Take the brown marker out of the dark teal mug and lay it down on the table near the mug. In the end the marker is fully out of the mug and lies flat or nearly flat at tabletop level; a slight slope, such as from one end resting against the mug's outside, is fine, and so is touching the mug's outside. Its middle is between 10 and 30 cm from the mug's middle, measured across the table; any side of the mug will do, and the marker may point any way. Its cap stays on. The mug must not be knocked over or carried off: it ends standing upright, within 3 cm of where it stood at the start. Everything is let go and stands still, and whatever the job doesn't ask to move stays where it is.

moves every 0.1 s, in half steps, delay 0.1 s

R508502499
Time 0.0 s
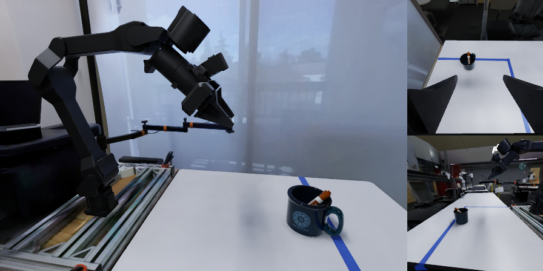C517 R516524357573567490485501401087

R532508500
R564516499500498502500
R594526501
R617544503500496502500
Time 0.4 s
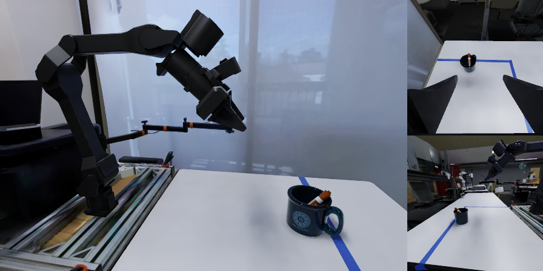C517 R522526357573568490485502401087

R629562507500496504500
R633576508500496504500
R629590512
R620598519500496502500
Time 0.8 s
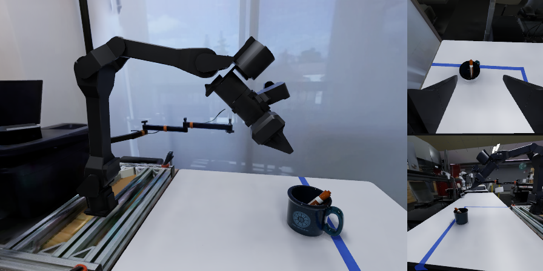C517 R549542358571571493488501401087

R606600520
R584594518500496502500
R561574516
R537544509
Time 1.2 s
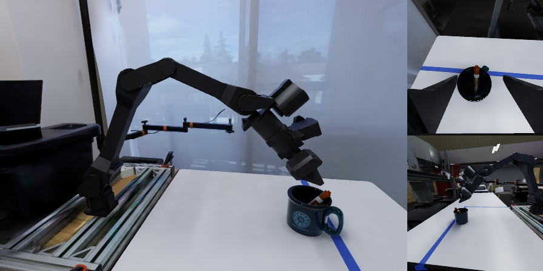C517 R568562362569572494491501400087

R514518505
R504500502
hold
hold
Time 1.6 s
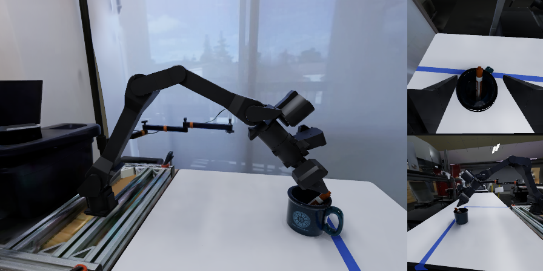C517 R571566363569572495491501400087

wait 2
R508506499500500502487
R514514499500500502487
R516520497500502502485
R516520499500502502491
R520518497500500502481
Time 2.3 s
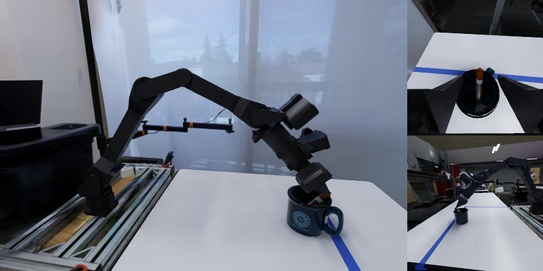C517 R573569363568573494491501400060

R520518497500500502494
R518518499500500502481
R518518499500500500494
R514514497500500500493
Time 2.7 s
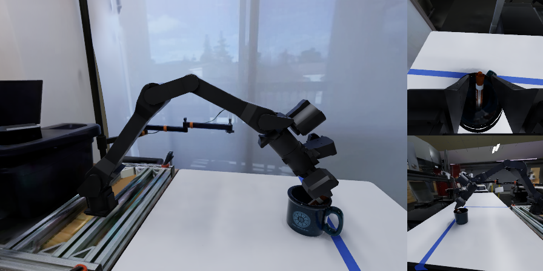C517 R577572363567574494490501401035

R510512499500500500508
R506508500
R504502500
R502502500500500500466
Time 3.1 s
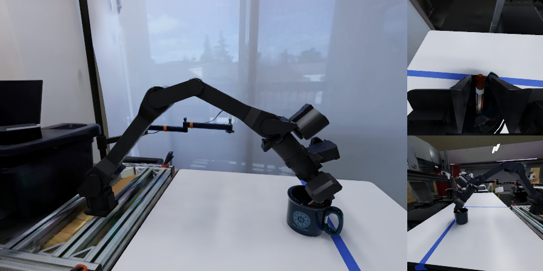C517 R579574362567574494490501401034

R500502500500500500466
R500502500500500500480
R500502500500500500486
R500502500500500502486
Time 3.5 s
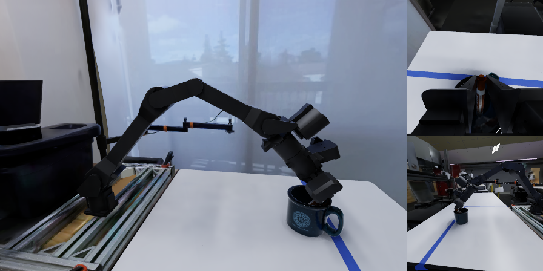C517 R579574362568573494490501401015

R500500500500500500486
R508480497
R516462497
R518428493
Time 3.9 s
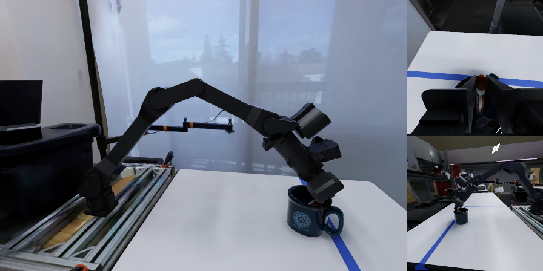C517 R579574362567574494490501401015

R515406489
R497400486
R479398484
R458408481
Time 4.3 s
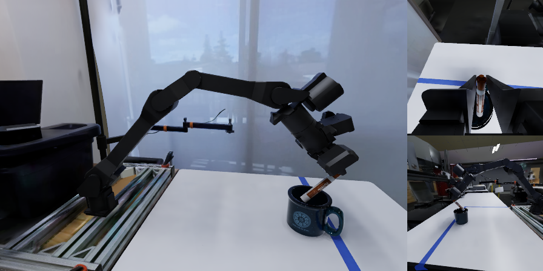C517 R582557360568573494489502401015

R448408480
R449426484
R453442487
R473470494
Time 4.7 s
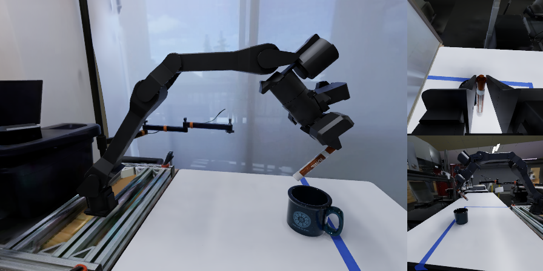C517 R573539356568573494489502401015

R492492499
hold
hold
hold
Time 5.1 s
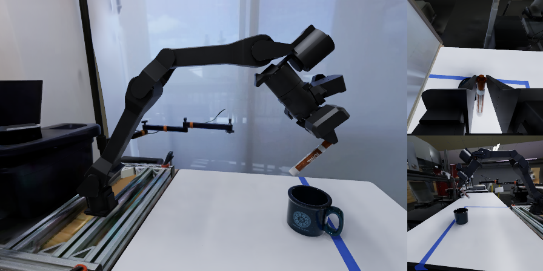C517 R570536355568573494489502401015

hold
R489544487497500516490
R449650460496498552490
R389754434497496590490
R410684452499498566490
R379672461505494572490
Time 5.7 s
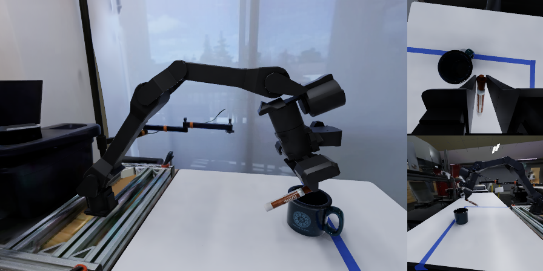C517 R560561349542591494492497400015

R347666467510490579490
R356642475511492571490
R431564489506496532490
R492504499
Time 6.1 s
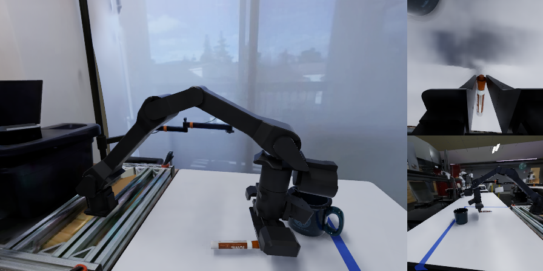C517 R531593342491600500498500400015

R502498502
hold
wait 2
R498510498
R500518500500502502490
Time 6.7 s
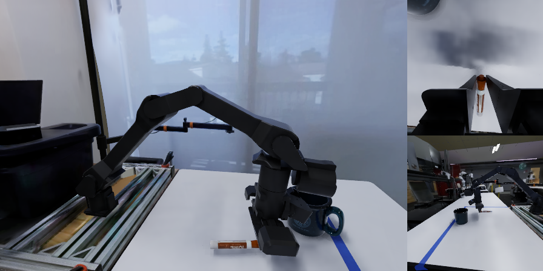C517 R531593342491600501498501400015

R500522500
R502520500
R500516500
R500512498
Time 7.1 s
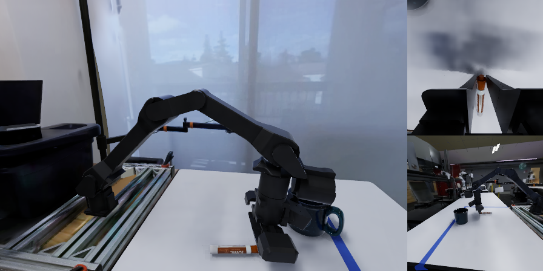C517 R531597342491600501498501400015

R500504500500500500526
R502500500500500500526
R500500500500500500523
hold
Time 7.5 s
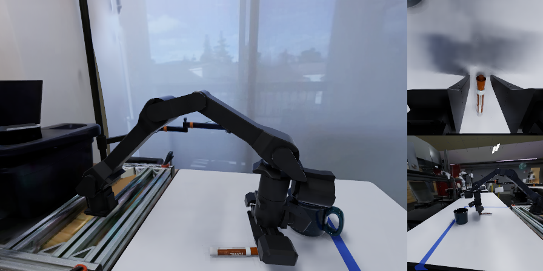C517 R531598342491600501498501400040

hold
hold
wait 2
R500480500
R500462502
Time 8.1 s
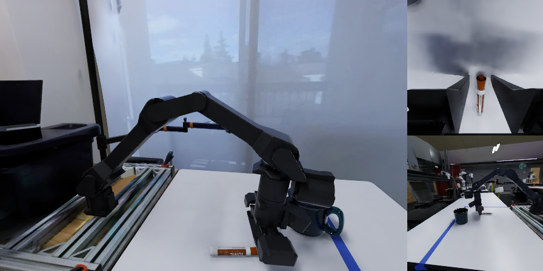C517 R531598342491600501498501400040

R502434500
R500418500
R502420500
R500432502
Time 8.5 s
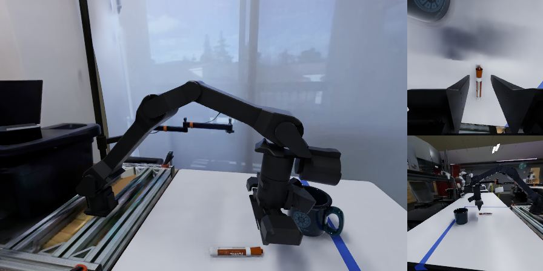C517 R531585342491600501498501400040

R498464502
R500488502
hold
hold
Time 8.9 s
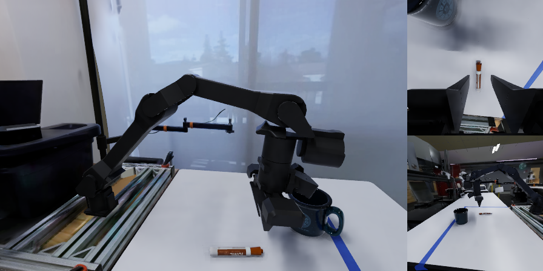C517 R531578342491600501498501400040

hold
hold
hold
hold
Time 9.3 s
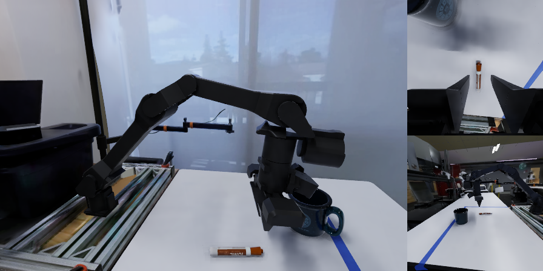C517 R531578342491600501498501400040

hold
hold
hold
hold
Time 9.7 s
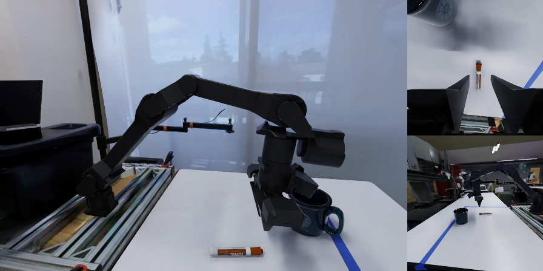C517 R531578342491600501498501400040

hold
hold
hold
hold
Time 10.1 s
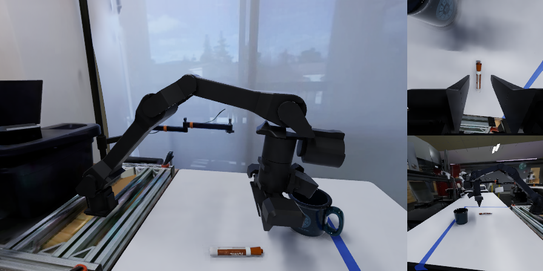C517 R531578342491600501498501400040

done
